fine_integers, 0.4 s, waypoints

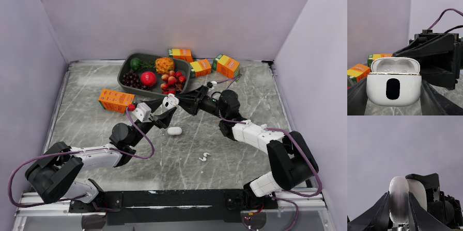R 312 -18 278, 48 87 4, -19 15 -97, 22. L 284 20 277, 63 -67 39, -74 -67 3, 54. Camera -191 15 961, 53 -2 -85, -2 -100 1
31248,-1816,27772,-14328,5622,-2088,2158,28441,2010,27712,13191,-5497,19735,5422

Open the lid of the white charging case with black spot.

31319,-2020,27850,-14059,5801,-1820,4414,28393,1942,27761,13155,-5597,19743,1309
